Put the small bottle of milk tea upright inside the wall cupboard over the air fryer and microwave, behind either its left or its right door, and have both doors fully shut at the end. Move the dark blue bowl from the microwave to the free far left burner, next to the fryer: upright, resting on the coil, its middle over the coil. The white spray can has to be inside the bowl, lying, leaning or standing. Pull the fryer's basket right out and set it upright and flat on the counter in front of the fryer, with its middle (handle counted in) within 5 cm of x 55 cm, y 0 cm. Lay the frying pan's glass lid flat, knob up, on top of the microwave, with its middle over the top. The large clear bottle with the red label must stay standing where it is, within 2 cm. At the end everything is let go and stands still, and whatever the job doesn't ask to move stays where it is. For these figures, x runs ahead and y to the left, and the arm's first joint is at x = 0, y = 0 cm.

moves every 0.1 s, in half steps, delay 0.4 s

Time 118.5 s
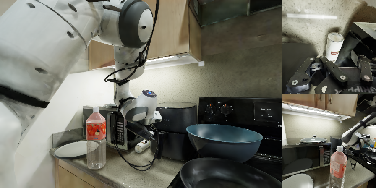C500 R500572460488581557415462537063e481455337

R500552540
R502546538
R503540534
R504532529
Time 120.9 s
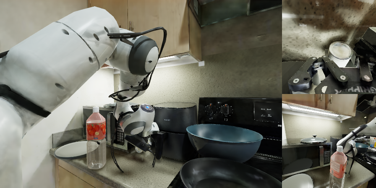C500 R497589469488581558415461537056e486469348

R500498497
R500498497
R500498497
R500498497
R499498496
R499498496
R497498497
R497498497
R496498498
R496498498
R496498498
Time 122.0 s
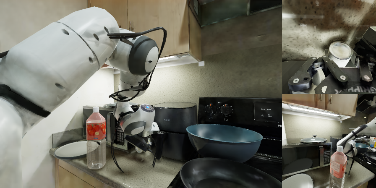C500 R497589469488581558415461537056e486469348

R497498497
hold
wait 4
R498482486497502503490
R496464474495504504490
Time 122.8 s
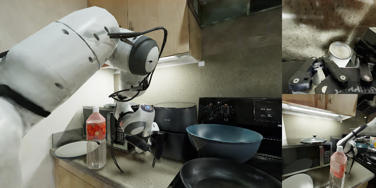C500 R497589469488581558415461537056e486468347

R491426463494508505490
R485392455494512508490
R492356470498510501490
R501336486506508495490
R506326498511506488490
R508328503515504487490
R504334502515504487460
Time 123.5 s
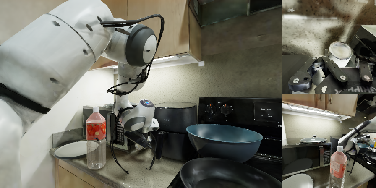C500 R497581466489581557416462538056e483462344

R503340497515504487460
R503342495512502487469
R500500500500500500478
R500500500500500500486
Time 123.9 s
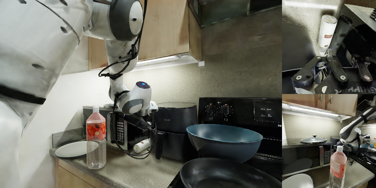C500 R499555468497577564413466537036e473450335

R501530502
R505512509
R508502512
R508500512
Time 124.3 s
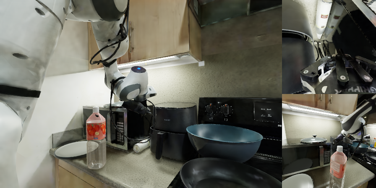C500 R500537468502573568411471535002e466443329

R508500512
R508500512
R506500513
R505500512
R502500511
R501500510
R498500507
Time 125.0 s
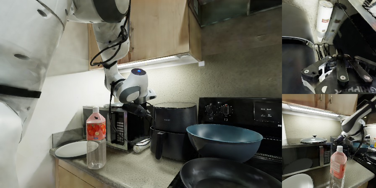C500 R500540467502574567411471535000e467443330

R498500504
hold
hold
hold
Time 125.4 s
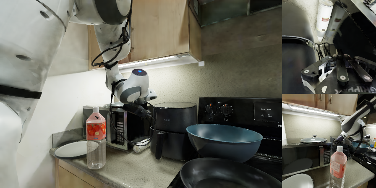C500 R500540468502573568412470535000e467444330

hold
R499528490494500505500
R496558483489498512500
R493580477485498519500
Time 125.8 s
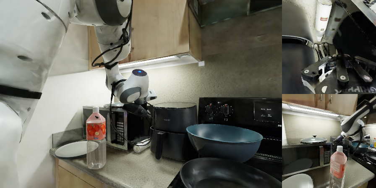C500 R500540469502573568412469535000e468445331

R492596473483498520500
R493598474483496520500
R492590478485496519500
R493564485489496515500
R494552490491496514500
R493542492492496512500
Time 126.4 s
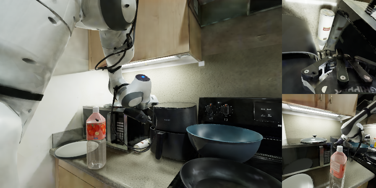C500 R500551466497577564414466537000e471447333

R493538492492496509500
R495534491494496508500
R493530492494496508500
R495526494495496507500
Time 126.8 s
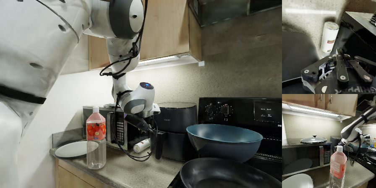C500 R499562463491580559416462539000e475450335

R495522494495498507500
R496520493494498505500
R496518493494498505500
R496516495494496505500
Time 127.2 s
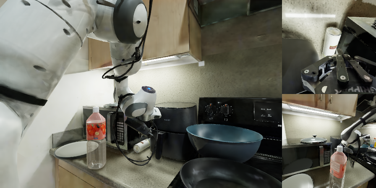C500 R499567462488581557417460539000e478452337

R495510497497496505500
R496506498497496505500
R496502498
R496500498
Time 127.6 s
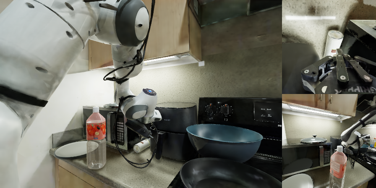C500 R499570461487582556418460540000e479454337

R497500497
R496500495
R499500496
R500500494
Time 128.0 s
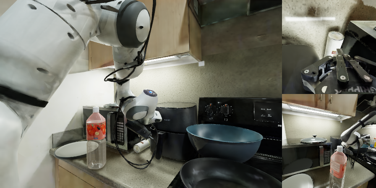C500 R499571461486582556418459540000e479454338

hold
hold
hold
R496498501
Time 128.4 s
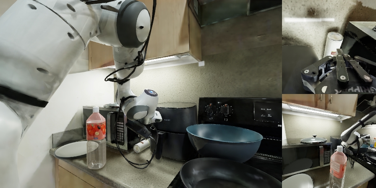C500 R498571461485582555418458539000e479454338

R496498501
R491502511507504502500
R487506519512506505500
R488510526518508505500
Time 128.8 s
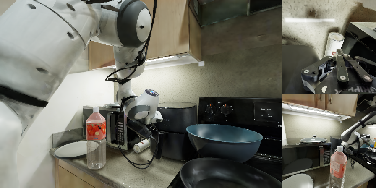C500 R499571461484582555418459539000e480454337

R490516528519510507500
R491520526521510506500
R492522528521510506500
R491522529521508506500
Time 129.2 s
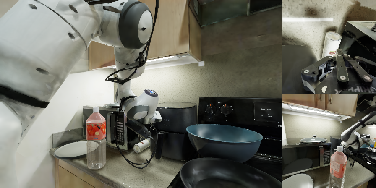C500 R497571463483581557419456538000e482456337

R491522529521508506500
R492526528517508504500
R495530528514506501500
R497532521508506501500
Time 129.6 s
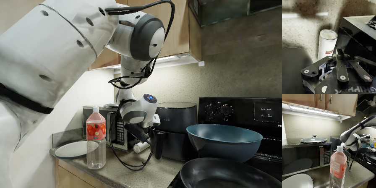C500 R495572467482574565422449537000e489461336

R499530517506504498500
R502524509
R505518503502502493500
R513512497498502489500
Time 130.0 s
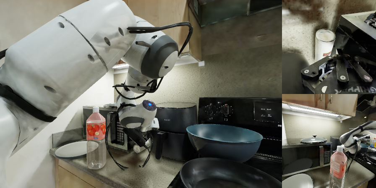C500 R493574470482569570425444535000e497469336

R521508490496502483500
R527508485492502478500
R531510478489504472500
R531506475487504469500
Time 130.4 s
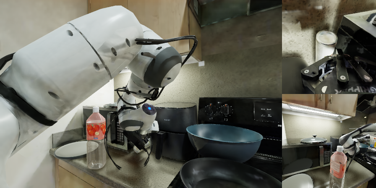C500 R493577471482567572426443535000e500473337

R532502472485506468500
R530502471486506472500
R529502469487508476500
R525496471490508482500
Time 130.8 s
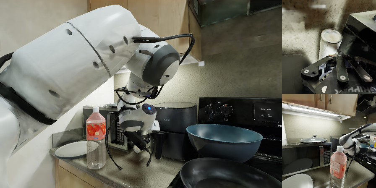C500 R496578471486569571423447537000e498472338

R520494472492506488500
R511480470492504491514
R501468465492502494509
R494474460488500495526
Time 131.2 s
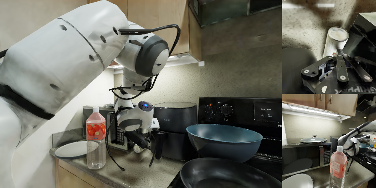C500 R499579469494573568418457539000e492468341

R489482457485498498515
R489494457483498499535
R489500457483498499524
R493502461487498498516
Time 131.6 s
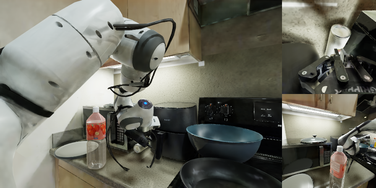C500 R501576469496574567417460539011e489465341

R494504463487498498525
R494504463487498498519
R497504466487500498517
R496500471490500498506
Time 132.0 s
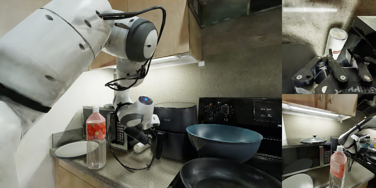C500 R499576466493578563416461539042e484460341

R497496476495502497500
R499494480
R500496479
R500496479
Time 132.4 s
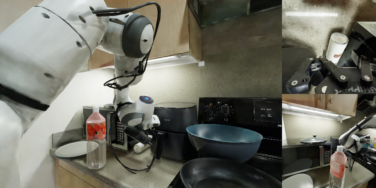C500 R499577464491580559416462539065e482459341

R500494482
R499494487
R499494493
R499498498
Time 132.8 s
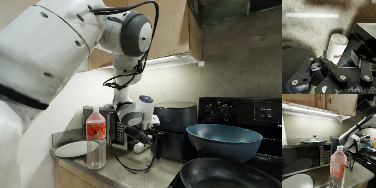C500 R498577463491581558416463539063e480458341

hold
R503504503
R503504503
R504504505
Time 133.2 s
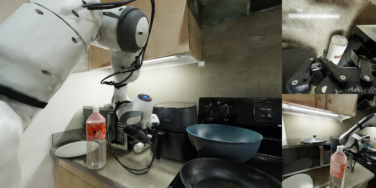C500 R498576460493582557416464540063e478456341

R501504504
R501504504
R501504504
R501504504
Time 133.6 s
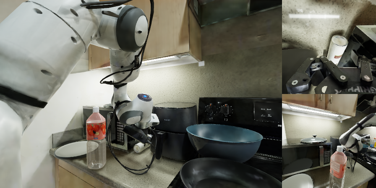C500 R498576460493582557416464541063e478456341

R499502511504500505488
R495498518509500508488
R493494525512502511477
R494490529516502512487
R495490531517500514475
R496488535519500513485
R497488537520500514472
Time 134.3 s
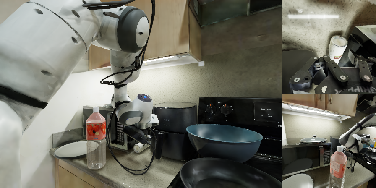C500 R497576461492581558417463541051e479456340

R497486540522502516481
R494492542520502514474
R494498545519502513480
R497502540516500510490
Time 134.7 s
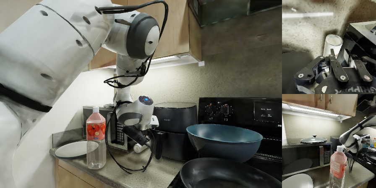C500 R495575463488577563420455540027e486460338

R497504537512500505500
R501504531510500502500
R502504530508498501500
R501502528507498499500
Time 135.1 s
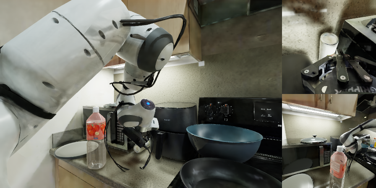C500 R494575466484571569424447538000e494466336

R504500526506498498500
R504500523506498498500
R503504519505498496500
R504502517505496496500
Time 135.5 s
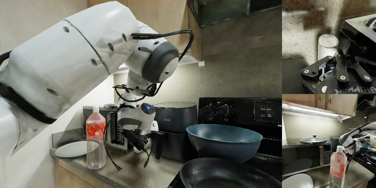C500 R493578469483569570426444537000e498471337

R505502514505496496500
R506502513
R506502513
R505502512
